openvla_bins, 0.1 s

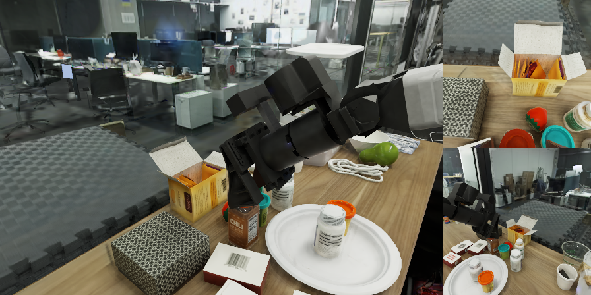R 42 80 495, -63 37 68, 60 -33 73, 70. Camera 374, -1 -92 -39

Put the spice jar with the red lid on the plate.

128 128 128 128 128 128 247
